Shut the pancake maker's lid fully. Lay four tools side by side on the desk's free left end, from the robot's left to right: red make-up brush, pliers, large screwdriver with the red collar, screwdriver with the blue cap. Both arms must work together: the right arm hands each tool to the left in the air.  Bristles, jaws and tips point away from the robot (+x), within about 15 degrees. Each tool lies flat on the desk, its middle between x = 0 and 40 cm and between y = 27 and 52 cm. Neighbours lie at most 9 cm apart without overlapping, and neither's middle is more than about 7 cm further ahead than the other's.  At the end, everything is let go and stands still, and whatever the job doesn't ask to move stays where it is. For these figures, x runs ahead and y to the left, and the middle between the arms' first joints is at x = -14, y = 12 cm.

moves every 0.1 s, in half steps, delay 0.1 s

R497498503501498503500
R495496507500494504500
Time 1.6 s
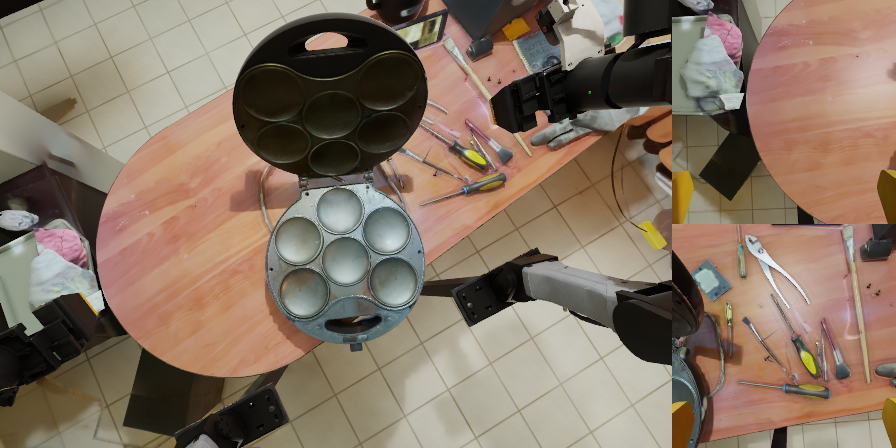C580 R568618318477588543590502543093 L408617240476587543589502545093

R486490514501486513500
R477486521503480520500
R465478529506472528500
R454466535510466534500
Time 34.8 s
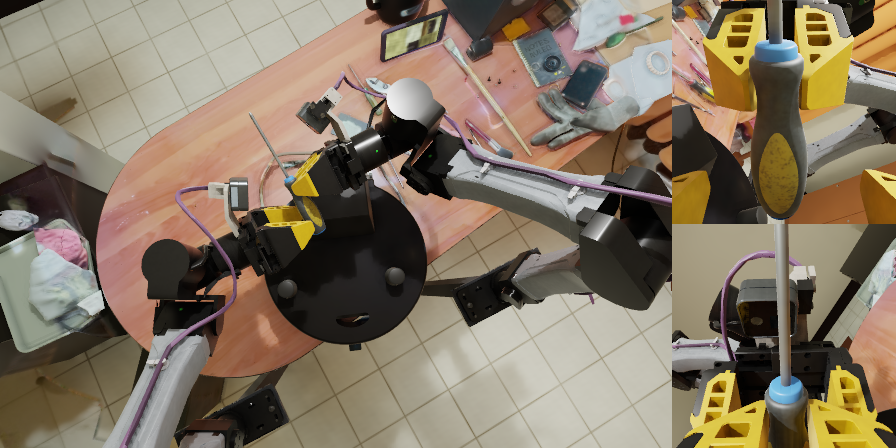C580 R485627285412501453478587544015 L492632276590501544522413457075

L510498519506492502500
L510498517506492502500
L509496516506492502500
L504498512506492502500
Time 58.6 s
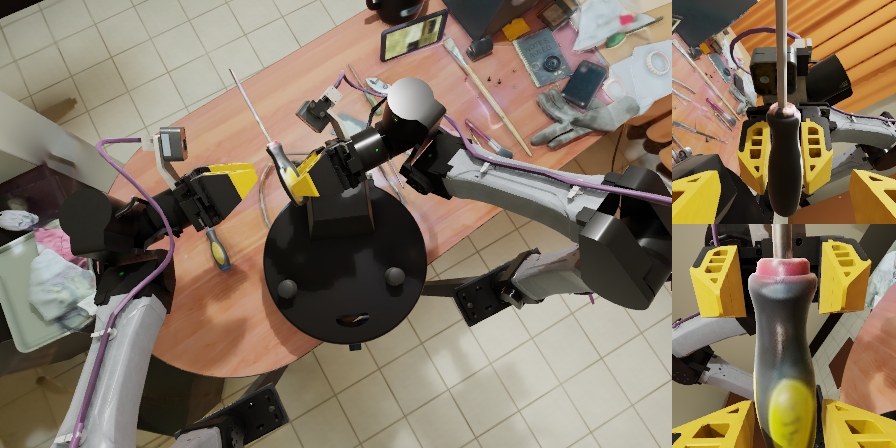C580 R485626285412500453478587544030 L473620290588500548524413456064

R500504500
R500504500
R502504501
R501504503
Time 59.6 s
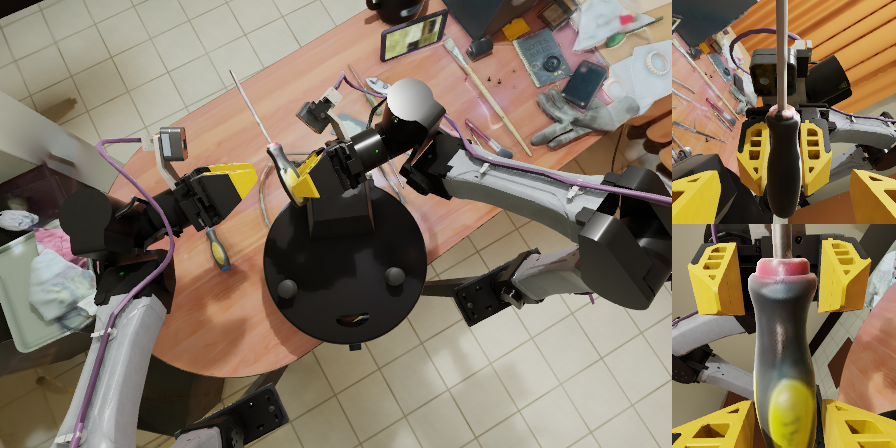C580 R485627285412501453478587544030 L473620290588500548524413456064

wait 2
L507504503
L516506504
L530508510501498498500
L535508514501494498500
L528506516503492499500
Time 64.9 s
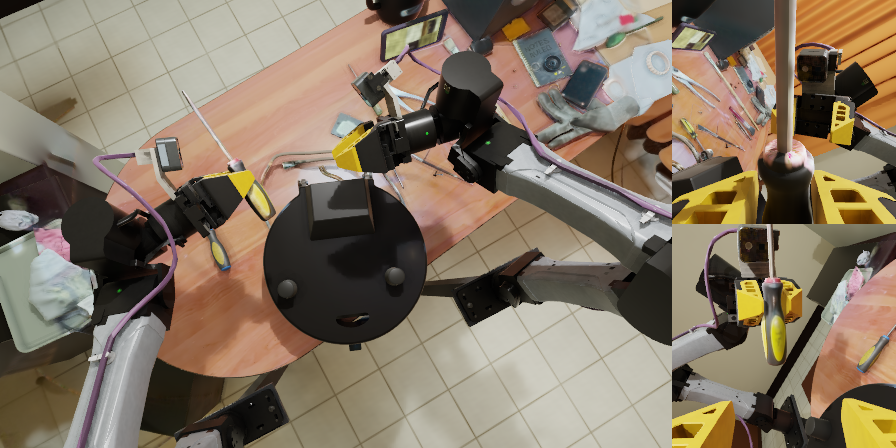C580 R503626298404510475495585553051 L469623289579508560535413466023

R545528555516522476500 L449542465471482512490
R536520549515520478500 L454538469474484511490
R539518554519520475500 L450538469473482513490
R542522558520518471500 L449540467470482516490
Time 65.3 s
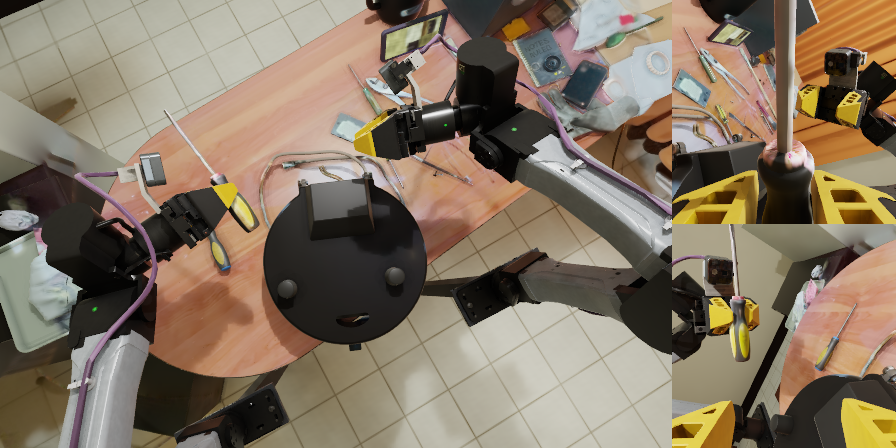C580 R509631306403522488511581557051 L462629286573520565543412479023

R536518551517516474500 L454530471475484514490
R536528555516514470500 L452524470476484516490
R536544560516514465500 L450524469475484520490
R530540555512510470500 L457514472480486518490
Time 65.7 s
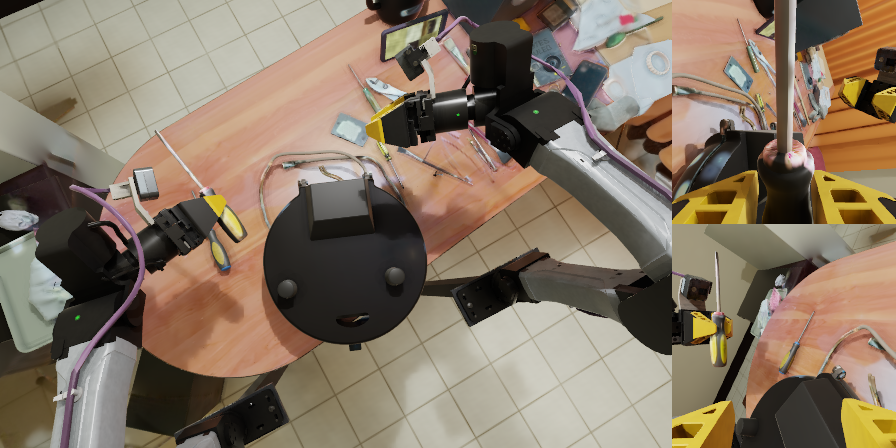C580 R515632316407536502529571564051 L454638283563537568553416497023

R532550560512510466500 L454520469477486519490
R533556563510508459500 L453528466472486521490
R526546553509506467500 L462516470478490517490
R529550557509504462500 L458522470475490518490
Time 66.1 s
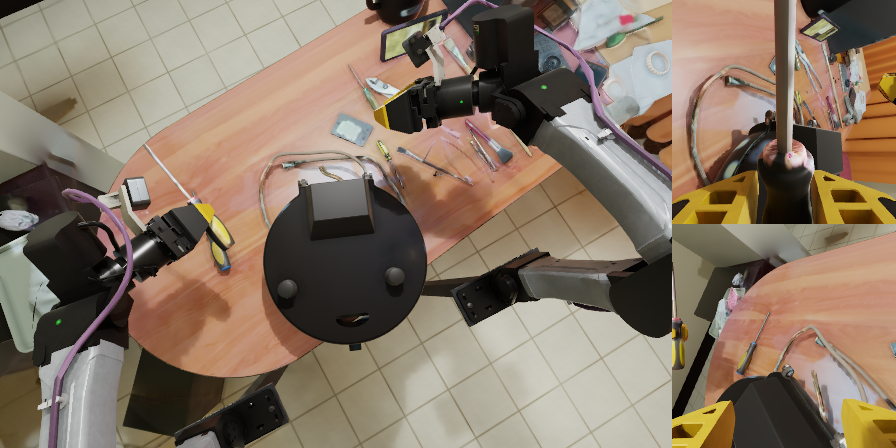C580 R519637324413549510543562566051 L448643281553550568562422509023

R533558558509502456500 L456536470470488520490
R525546551506500464500 L463528474475490514490
R528554554507500462500 L459540473470490516490
R532562556505498455500 L455550473465490518490
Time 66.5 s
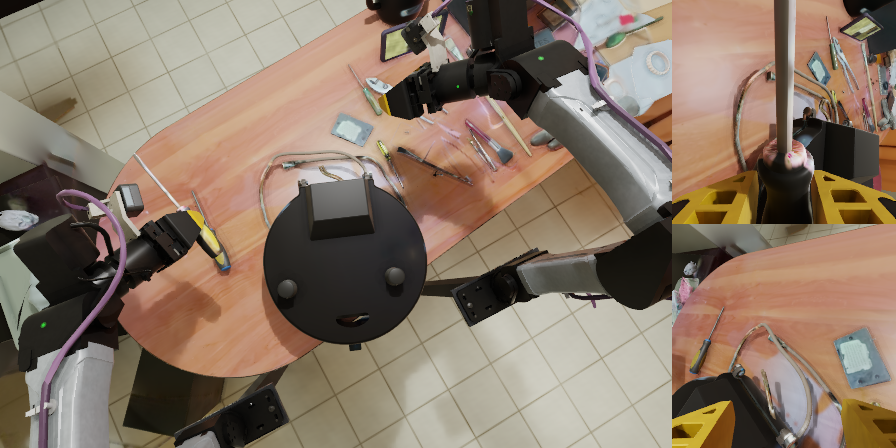C580 R523644332425564516555548568051 L442649278542564564570432521023

R525552546503498465500 L464542477469492513490
R527558550501494460500 L461546474466492514490
R533564552501492455500 L460550471463494517490
R532570565501490449500 L454560471459494522490
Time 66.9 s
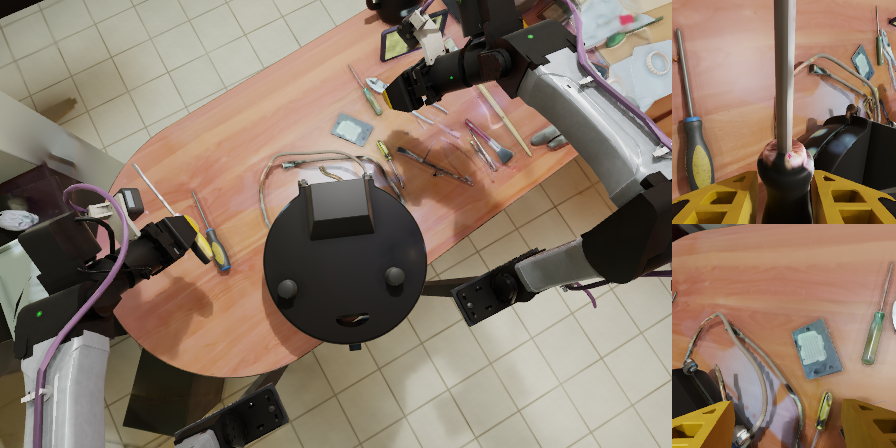C580 R526649339436575518562536570051 L437655276534575557576442531023

R537582564499488444500 L451568467454494523490
R538588556493484441500 L454572464452494524490
R538588552491482441500 L458572464451496526490
R535590542487478441500 L463572464449500525490
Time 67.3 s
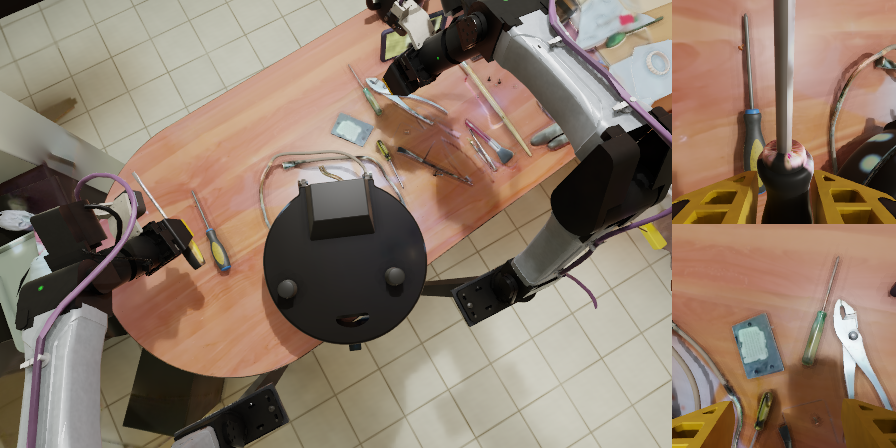C580 R529658352456588519565517574051 L429666274520589542581461543023

R536590534484476442500 L468570466450502523490
R529572514483480457500 L482548469462502515490
R525572501481478460500 L487544467462502513490
R521566496480478464500 L491538468463502511490
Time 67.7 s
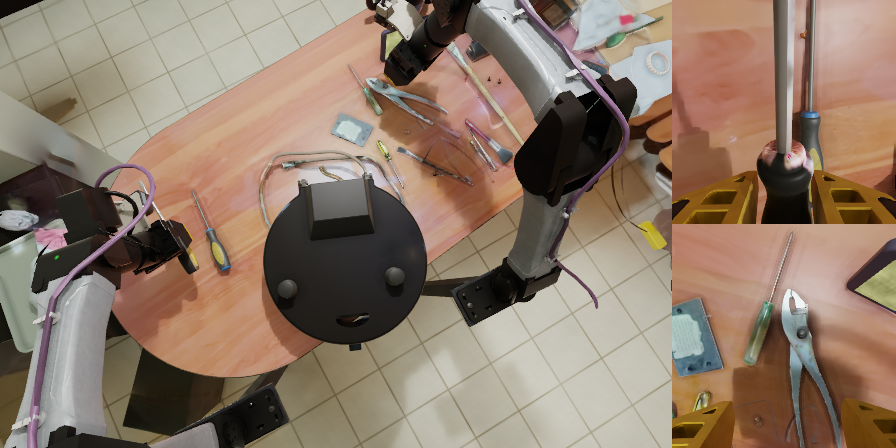C580 R534667359474596515562505578051 L424675273509596527586479547023

R514566501480478464500 L491542473464502509490
R511562494481484471500 L497534471468502504490
R515560484478486474500 L498528467471502503490
R514554480477486476500 L499520470473502504490
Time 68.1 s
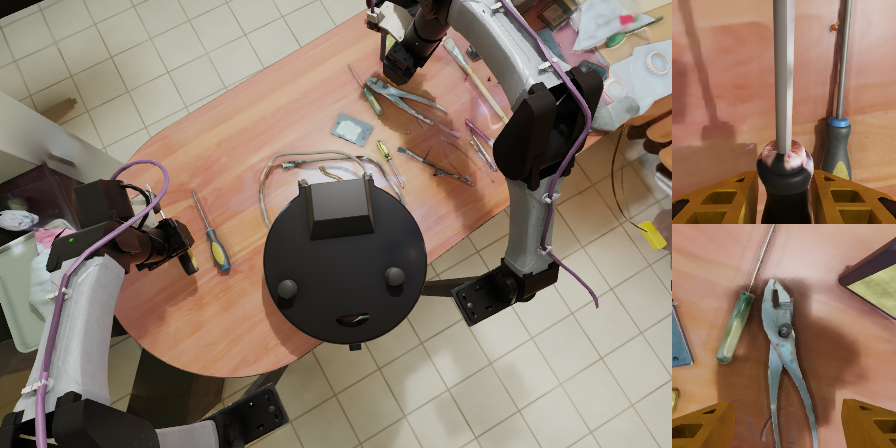C580 R534672362485598511557500582051 L423681272504599517587489548023

R512550487481486477500 L502520473473502502490
R510554485480488479500 L505522472474502500490
R511554478478488478500 L504522469474500500490
R510552480480488481500 L504520467474500500490
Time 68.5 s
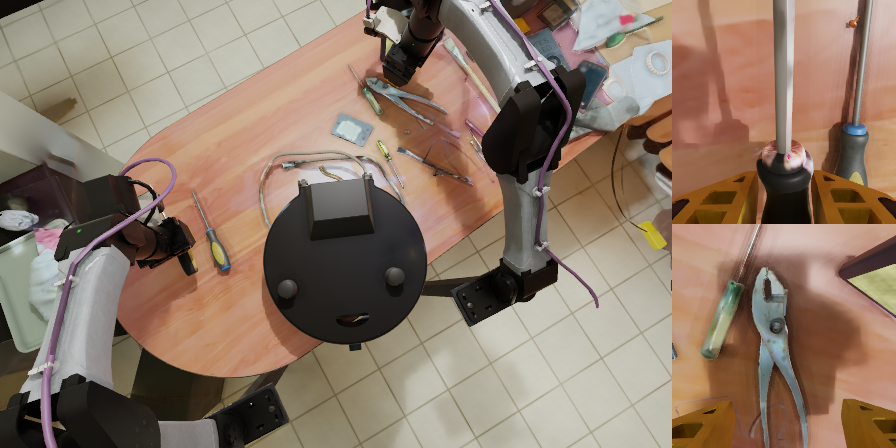C580 R535674364491599509554497584051 L422684273500599512588494547023

R510552480480488481500 L506518470474500500490
R509548478479490483500 L506514470475500499490
R509544478480492486500 L506510470477498497490
R509540473481492488500 L506506468480498496490
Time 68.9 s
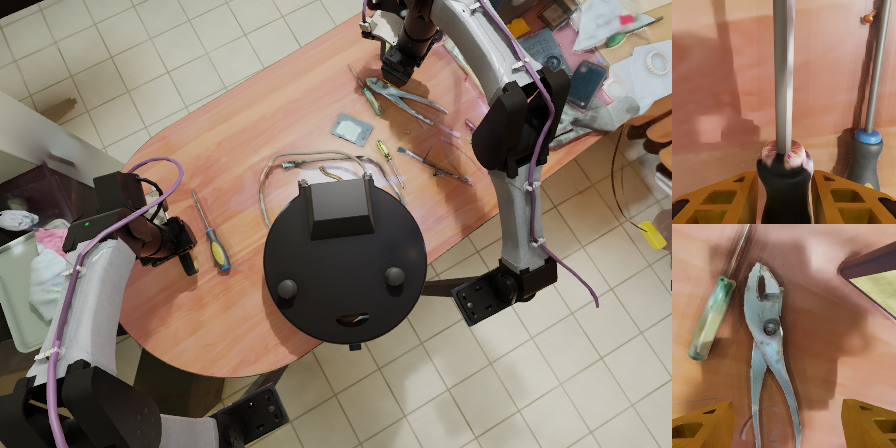C580 R535676365495600508552496585051 L422686273498600508589498546023

R509536471483494489500 L508504469481498494490
R506536474482494491500 L508504469483498495490
R506536474482494491500 L508504469483498495490
R505534476484496491500 L510504470483498495490
